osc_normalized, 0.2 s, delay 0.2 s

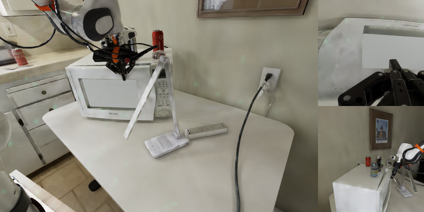R 552 80 269, 27 14 -95, -42 91 2, 0. Camera 12 -407 519, 75 43 -50, 47 -88 -5

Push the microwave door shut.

[0.049, 0.017, 0.001, 0.001, -0.007, 0.006, 0.99]
